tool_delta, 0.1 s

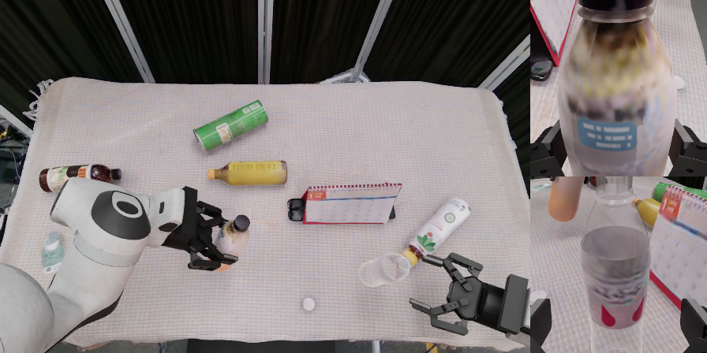R 319 707 53, -84 38 40, 43 0 90, 85. L -65 715 129, 76 64 -10, 6 -22 -97, 63. Camera 867, 1 93 36, 100 -1 0

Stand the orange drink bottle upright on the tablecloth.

R500500500500500500501 L517534510496522521460
